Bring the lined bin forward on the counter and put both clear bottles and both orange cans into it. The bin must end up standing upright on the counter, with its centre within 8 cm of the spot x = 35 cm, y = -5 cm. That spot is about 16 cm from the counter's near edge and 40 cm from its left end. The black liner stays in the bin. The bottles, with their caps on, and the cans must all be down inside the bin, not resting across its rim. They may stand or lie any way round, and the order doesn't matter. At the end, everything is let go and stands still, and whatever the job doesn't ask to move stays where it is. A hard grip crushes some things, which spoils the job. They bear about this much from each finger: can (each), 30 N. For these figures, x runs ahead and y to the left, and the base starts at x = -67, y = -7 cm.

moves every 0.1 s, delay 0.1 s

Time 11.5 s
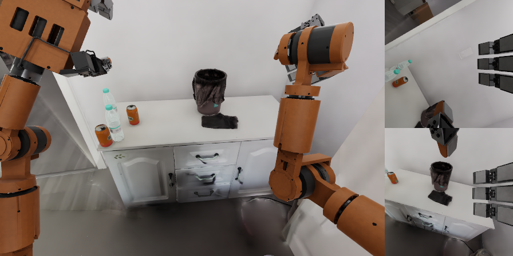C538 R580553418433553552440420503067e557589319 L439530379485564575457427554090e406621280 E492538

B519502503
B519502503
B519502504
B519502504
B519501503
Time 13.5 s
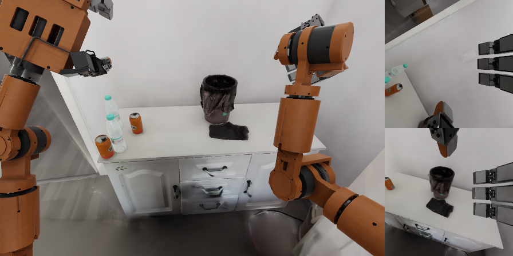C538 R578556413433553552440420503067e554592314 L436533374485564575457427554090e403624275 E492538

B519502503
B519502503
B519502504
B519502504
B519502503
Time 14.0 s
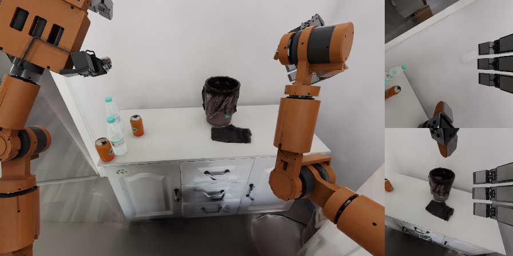C538 R582556413433553552440420503067e559592314 L441533374485564575457427554090e408624275 E492538

B520502503
B520501503
B520501503
B520501503
B519502503
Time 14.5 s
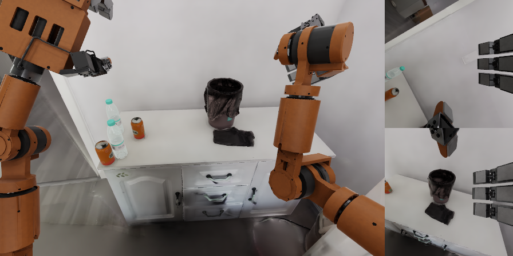C539 R580555413433553552440420503067e557591314 L439532374485564575457427554090e405623275 E492538

B519502503
B519502503
B519502503
B519502503
B519502504
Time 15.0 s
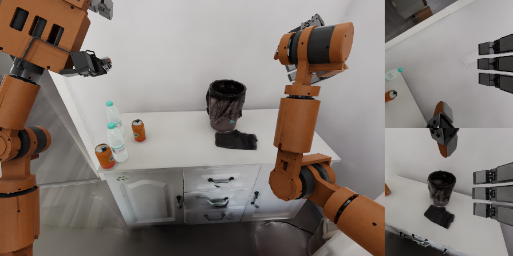C539 R577556413433553552440420503067e553592314 L435533374485564575457427554090e402624275 E492538

B520502503
B520502504
B520501503
B520501503
B519501503
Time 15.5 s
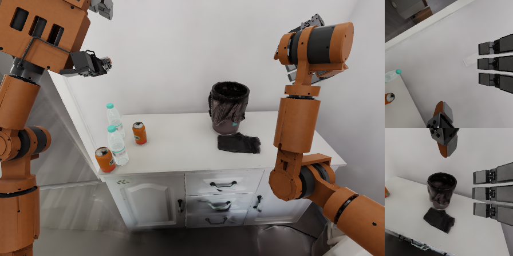C539 R581555414433553553440420504067e556590315 L439531377486564575458427555090e404623278 E492538

B519502503
B519502503
B519502503
B520502503
B520502504
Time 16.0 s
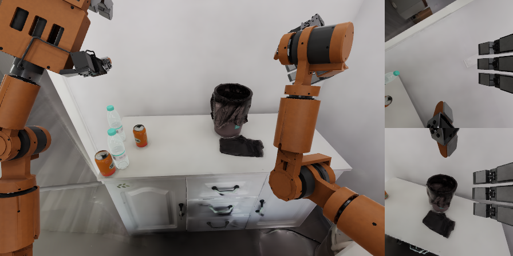C538 R580556415433553552440420503067e556592316 L439533376485564575457427554090e405624277 E492538

B520502504
B520502503
B519502503
B519501503
B519501503
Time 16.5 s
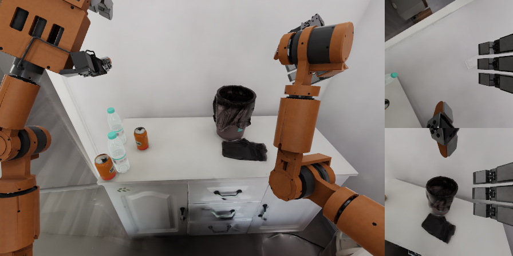C538 R580554414433553552440420503067e556590315 L438531375485564575457427554090e405622276 E492538

B519501503
B520502504
B520502504
B520502503
B520502503
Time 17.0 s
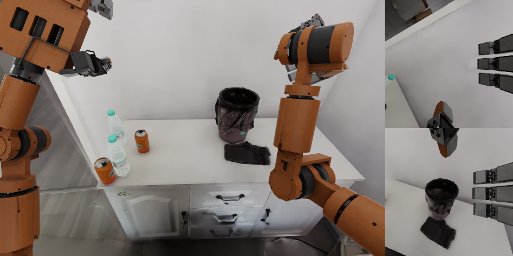C538 R579554415433553552440420503067e556590316 L438531377485564575457427554090e404622278 E492538

B519502503
B519502503
B519502503
B519501503
B520501503
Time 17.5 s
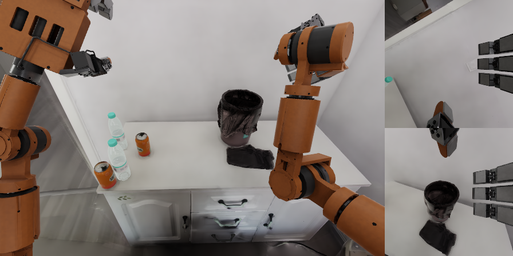C538 R579552415433553552440420503067e556588315 L438529375485564575457427554090e405620276 E492538

B520501503
B520502503
B520502504
B519502504
B519502503
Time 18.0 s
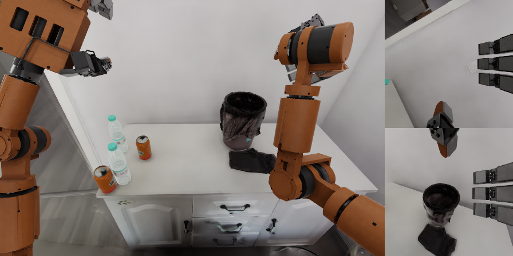C538 R580554414433553552440420503067e557590315 L439531375485564575457427554090e406622276 E492538

B519502503
B519502503
B519502503
B520501503
B520501503
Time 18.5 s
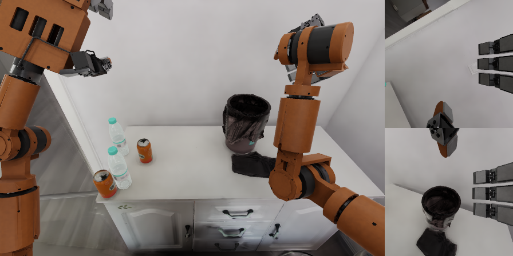C538 R581556415433553553440420504067e556591316 L439532377486564575458427554089e405624278 E492538

B520501503
B520502503
B519502503
B519502503
B519502504
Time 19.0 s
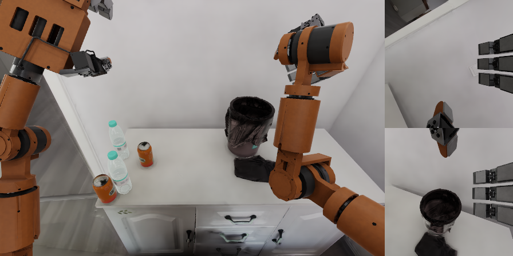C538 R580549418432553552440420503067e557584318 L439525378485564575457427554089e406617279 E492538

B519502503
B520502503
B515501503
B510501502
B505501501
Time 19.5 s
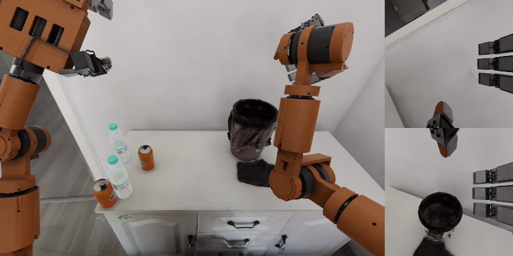C538 R581555415433553553440420504067e556591316 L439532378486564575458427554089e405623279 E492538

hold
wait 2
R500506504498498498500e502502500
R499522512494493494500e509508501
R500541521489486489500e517515502
R504556526485481485500e524520502
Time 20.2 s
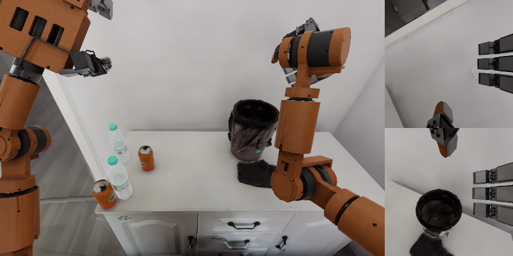C538 R580562418433563540432427503067e560593315 L438530375485564575458427554089e404622276 E492538

R509564527485479484500e529524501
R513563524487479484500e531525499
R518560519490481485500e532525497
R520550514493484487500e529523495
R518537509496488490500e523517495
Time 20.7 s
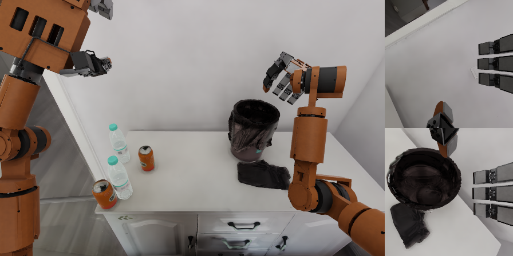C538 R587594429449586500414449490067e573604314 L438530375486564575458427554089e404622276 E492538

R511521505498493495500e514510496
R505508502499497498500e506503499
hold
hold
hold
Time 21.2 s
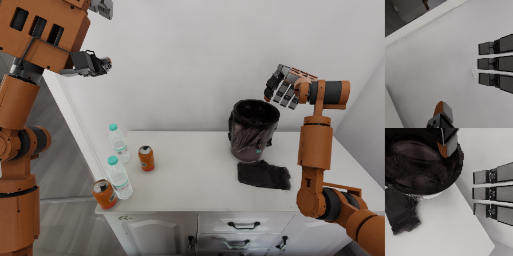C538 R591600430454588495413453486067e578610311 L438530375486564575458427554089e404622276 E492538

hold
R500518501e502509493
R501554502e505525479
R501564499e506528475
R501536497e503515486
R501508499
hold
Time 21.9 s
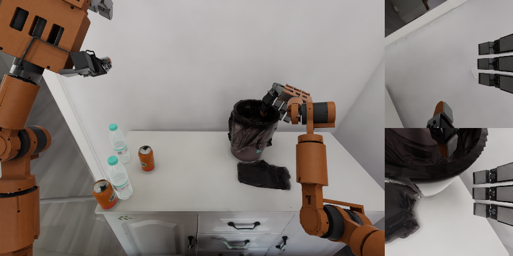C538 R591619430453588494413453486067e580617306 L438530375485564575458427554089e404622276 E492538

hold
hold
R502500503500500500487
R504500506500500500487
R504500507500500500489
R503499506500500500485
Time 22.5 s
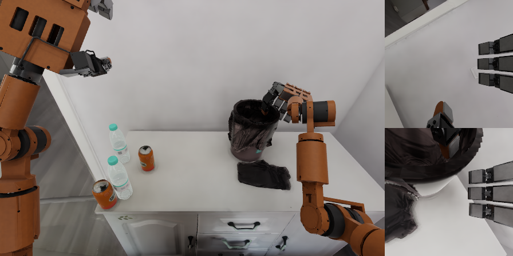C538 R592619432454588494413453485037e580616307 L438530375485564575458427554089e404622276 E492538

R501499503500500500490
R500499501500500500487
hold
hold
hold
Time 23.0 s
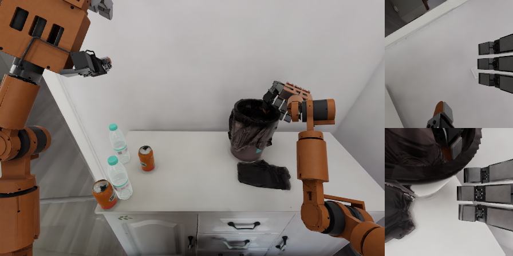C538 R592618433454588494413453485027e581616307 L438530375485564575458427554089e404622276 E492538

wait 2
R502501499501500499491
R503503498502500497491
R503505497502500496494
R503505497502500495491
R503505497503501495496
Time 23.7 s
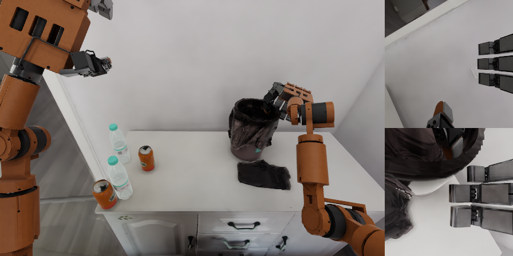C538 R593619432457590498411458484009e581617305 L438530375485564575458427554089e404622276 E492538

R504505497503501495493
R498503501501498496500
R491502505499497498500
R489501507500496500500
R488500507500496500500
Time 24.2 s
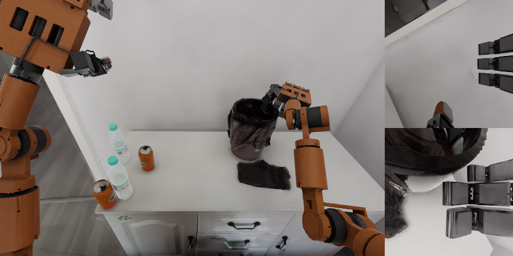C538 R592619434462593500409463480000e581619304 L438530375485564575458427554089e404622276 E492538

R487500507500496500500
R488500507500496500500
R488501508500496500500
R492500505
R491500502500497500500
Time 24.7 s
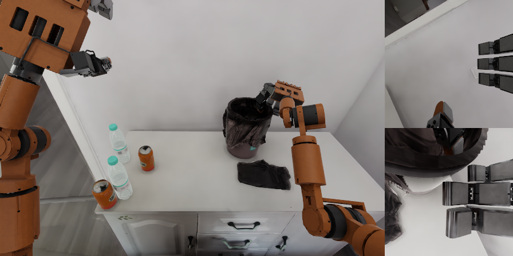C538 R586620437462593498411463474000e582617306 L438530375485564575458427554089e404622276 E492538

R488500502499495500500
R486500502499493500500
R486500502500493500500
R485500502501494501500
R485500502500494500500
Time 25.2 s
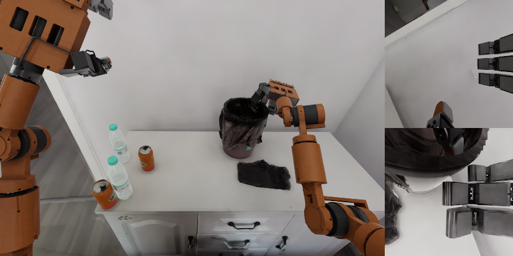C538 R579620438463593493414463465000e583617307 L438530375485564575458427554089e404622276 E492538

R491500501500496500500
R493496499501499498500
R490493497502500495500
R488492496502500494500
R489492496502500494500
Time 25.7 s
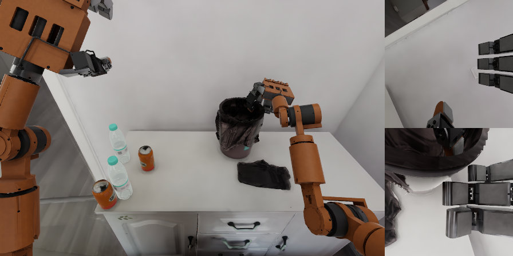C538 R574618438468595493413468461000e582617306 L438530375485564575458427554089e404622276 E492538

R489492496502500494500
R490493496501500495500
R489494496501500495500
R489494496502500494500
R488493496502499494500
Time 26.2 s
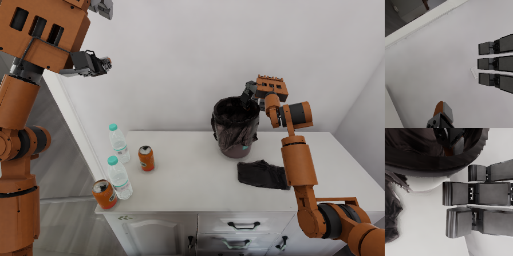C538 R568614436478597496411478461000e577617305 L438530375485564575458427554089e404622276 E492538

R488494495502499494500
R488494495502500494500
R489495496502500495500
R489495496502500495500
R488495496502500494500
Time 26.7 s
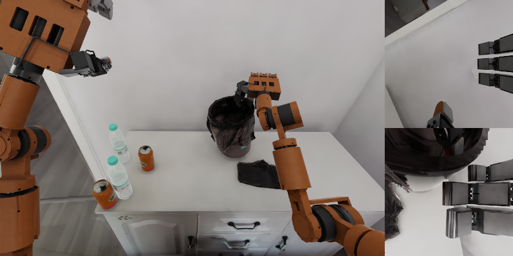C538 R562611434487599500409488460000e573617303 L438530375485564575458427554089e404622276 E492538

R488495496502500494500
R488495495502500494500
R487495495502500494500
R489496496501500494500e502500502
R489496496502500494500e504500503
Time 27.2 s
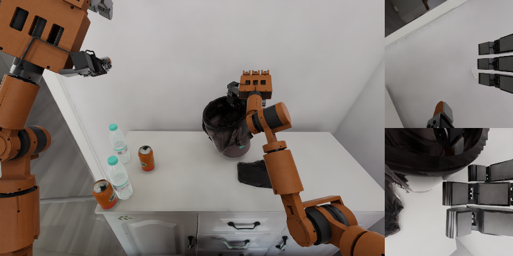C538 R555609431498600503409500459000e570618301 L438530375485564575458427554089e404622276 E492538

R489498496502501494500
R487497495502500494500
R488497495502500494500
R487497495502500494500
R489497496501500495500e502499503
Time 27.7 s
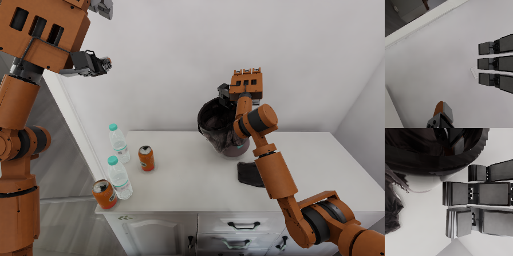C538 R549607429508599507409510460000e569618301 L438530375485564575458427554089e404622276 E492538

R489498496501500495500e503499504
R489499496502500494500
R487498495502500494500
R487498495502500494500
R487499495502500494500
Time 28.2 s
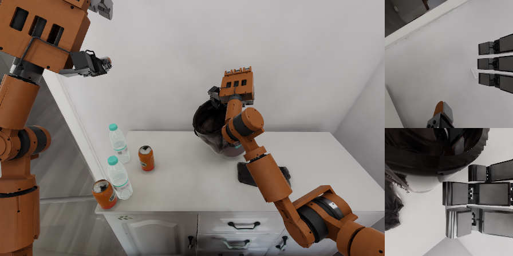C538 R542606427518598510411520460000e568617302 L438530375485564575458427554089e404622276 E492538

R489499496502500494500
R489499496502501495500e501498504
R487500495502501494500e501497505
R488500495502500494500
R487500495502500494500
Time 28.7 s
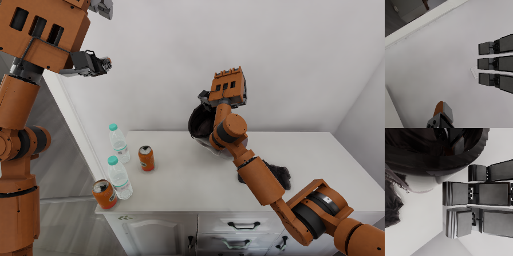C538 R535606425527595514413531461000e566616302 L438530375485564575458427554089e404622276 E492538

R488500496502500494500
R489500496502500494500
R490501496501500495500
R490502496501500496500
R491501497501500496500
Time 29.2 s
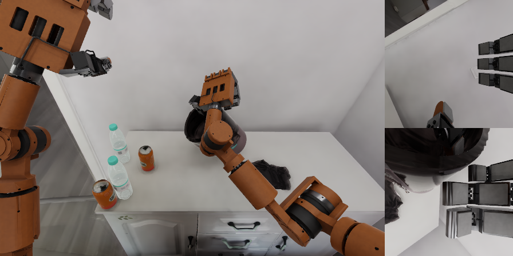C538 R529606423536592517416540462000e564615302 L438530375485564575458427554089e404622276 E492538

R493501497501500496500e500497504
R493501497501500497500e501497504
R494501498501500497500
R495501498501500497500
R495501498501500497500
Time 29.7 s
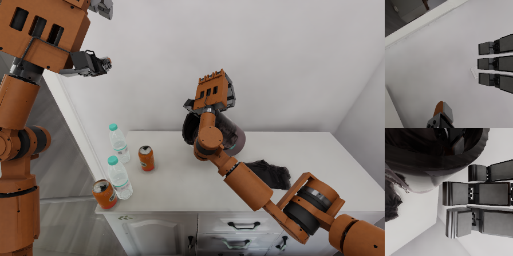C538 R526607421541589519419545462000e563614303 L438530375485564575458427554089e404622276 E492538

R495501498
R496501498501501498500
R496501498
R497500499500500498500
R498500499
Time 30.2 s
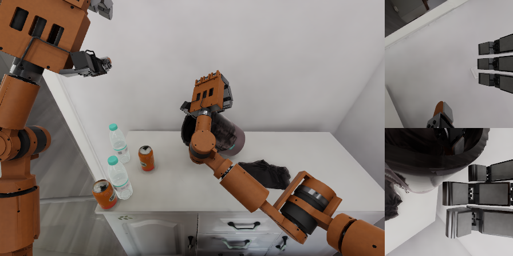C538 R524607421544587519420548464000e561614302 L438530375485564575458427554089e404622276 E492538

R498500499501500499500
R498500499
R498501499500500498500
R498501499
R498501499
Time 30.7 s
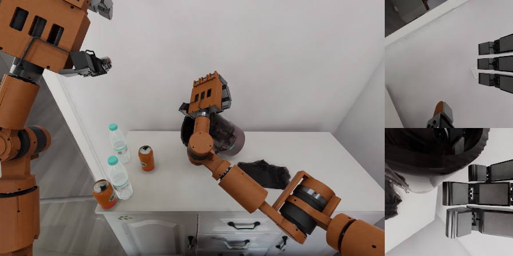C538 R522608420546586520422550464000e561613302 L438530375485564575458427554089e404622276 E492538

R498500500501500499500e502497504
R497500499e502497504
R498500499
R498501499500500499500
R498501499
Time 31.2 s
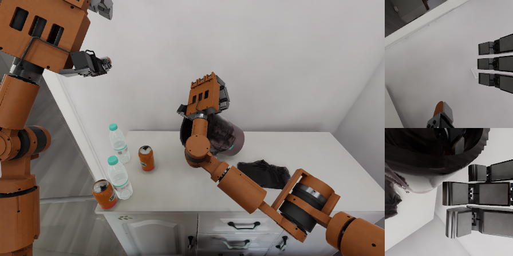C538 R521608420548585521423552464000e561613303 L438530375485564575458427554089e404622276 E492538

R498501499500500499500
R498500499
R499500500500500499500
hold
hold
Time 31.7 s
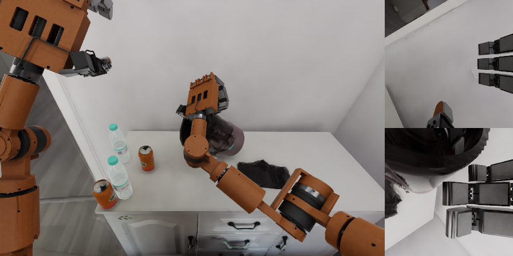C538 R520608420549585521423553464000e560613303 L438530375485564575458427554089e404622276 E492538

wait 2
L497505502499499499500e500502497
L490520506496495497500e503509488
L481539511493490493500e506516477
L471559513490486490500e509522465
L465576509487483489500e511525456
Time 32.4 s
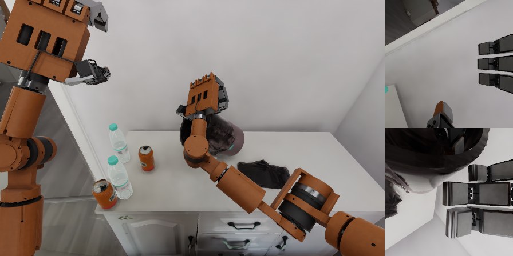C538 R520608420549585521423553464000e560613303 L430545379482572567444436554089e406627267 E492538

L461587501485480489500e512524450
L457596490484477490500e514521444
L458599478483477490500e511517442
L461595467484477493500e511512443
L466586461485479495500e511507447
